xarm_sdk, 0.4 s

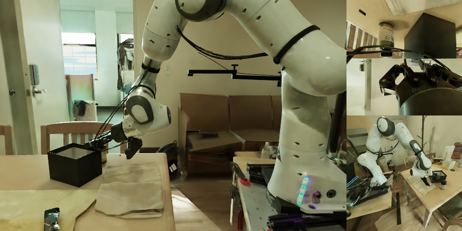R 707 -187 123, 92 1 -38, -1 100 -1, 45. Camera 249 616 434, 15 -96 -22, -99 -16 2
arm.set_servo_cartesian([707.3, -187.4, 122.9, -178.1, 67.6, -177.5])
arm.set_gripper_position(440)

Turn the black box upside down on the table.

arm.set_servo_cartesian([720.4, -190.8, 104.7, -180.8, 67.8, -180.0])
arm.set_gripper_position(346)
